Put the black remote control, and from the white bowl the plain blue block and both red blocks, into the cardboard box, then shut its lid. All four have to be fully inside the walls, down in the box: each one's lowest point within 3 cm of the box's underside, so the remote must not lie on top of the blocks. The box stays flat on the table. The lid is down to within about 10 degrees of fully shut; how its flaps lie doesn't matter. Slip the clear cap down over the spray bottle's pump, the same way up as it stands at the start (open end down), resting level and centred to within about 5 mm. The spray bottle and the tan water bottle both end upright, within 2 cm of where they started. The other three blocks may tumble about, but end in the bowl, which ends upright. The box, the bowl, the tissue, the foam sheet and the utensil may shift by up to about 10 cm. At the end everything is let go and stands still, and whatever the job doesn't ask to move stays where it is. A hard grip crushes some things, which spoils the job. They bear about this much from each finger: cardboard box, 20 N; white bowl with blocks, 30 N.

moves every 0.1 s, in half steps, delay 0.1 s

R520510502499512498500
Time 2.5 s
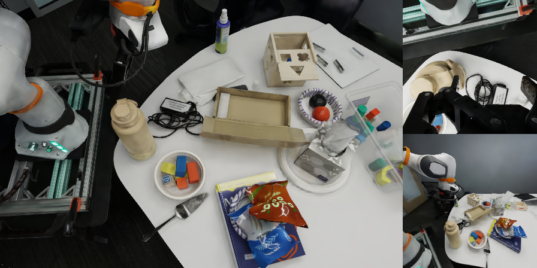C564 R448638362467594501514504599086e359532343

R538520502496524495500
R564532504492540494500
R578538505492550494500
R587542510492554494500
R594540512492556494500
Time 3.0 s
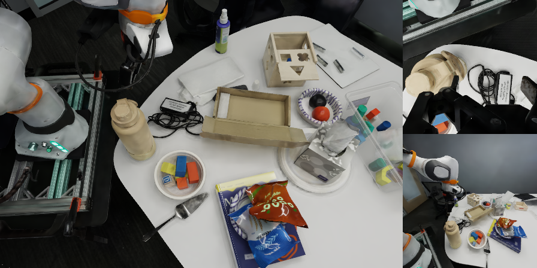C564 R456644361473596504535506594086e366530345

R597540515492558494500
R600538515493558495500
R600540515493558495500
R600540515493558495500
R600540515492558494500
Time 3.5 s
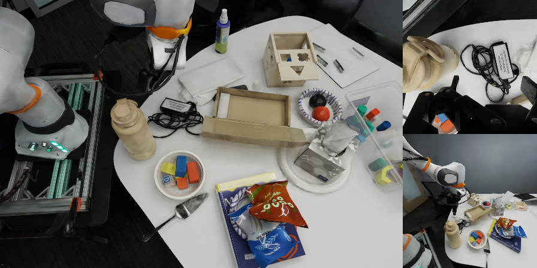C564 R471651361479598506562508578086e380527348

R598540516492558494500
R600540515492558494500
R598542513492558494500
R600542509492556494500
R600544506492556494500
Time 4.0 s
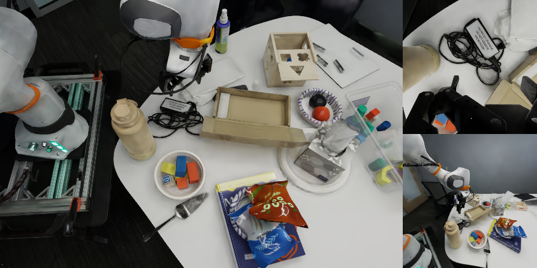C564 R487658363487599507586508551086e396527348

R602544505491556492500
R602544505491556492500
R602544505491556492500
R603544507491556492500
R602548508491552492500
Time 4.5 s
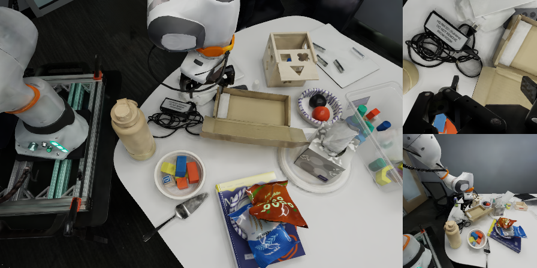C564 R504667363495600504599504515086e414530347

R599552508492546494500
R589550508493540495500
R576552509495528497500
R565548508497518497500
R555544509497512497500
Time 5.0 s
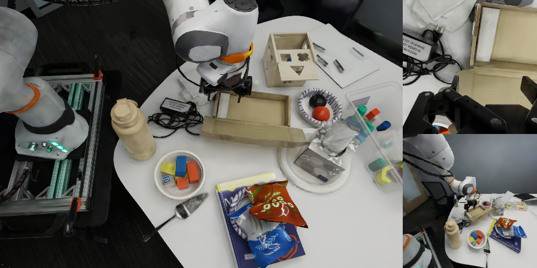C564 R516675364499600501600502494086e427535346

R546536505499508498500
R541528505497506497500
R537522503497506497500
R534516503496506498500
R531514502496504498500
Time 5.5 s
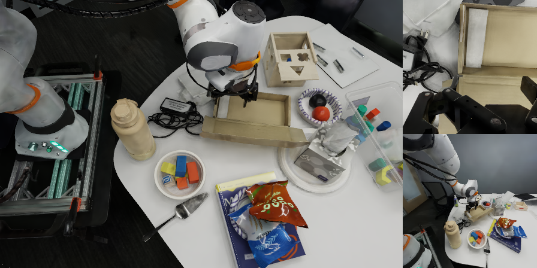C564 R521682365499600501599501490086e435540346

R528514502
R528514502497504497500
R524512500
R521508500
R518504500
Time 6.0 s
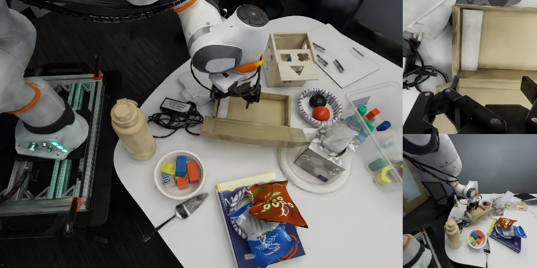C564 R523684366499600501599501489086e438542346

R517500498
R517498498
R513498500
R508500501
hold
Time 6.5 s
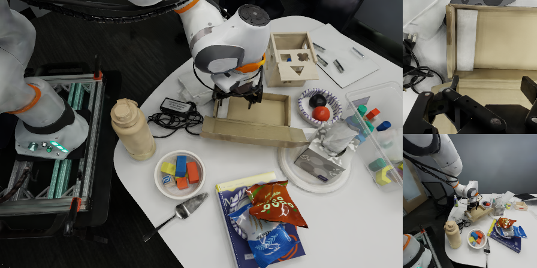C564 R525684366500600500599500488086e438542346

hold
hold
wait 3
R510526505
R520554512
R523560515
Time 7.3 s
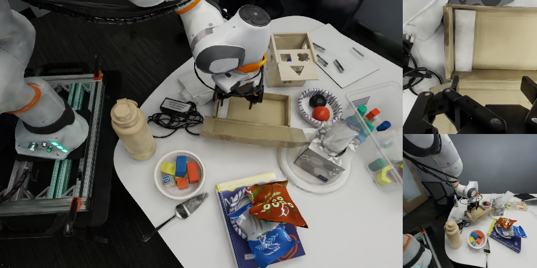C564 R526686366500600500599500488086e441544347

R525578513
R525586510
R521570506
R506556495
R493542485
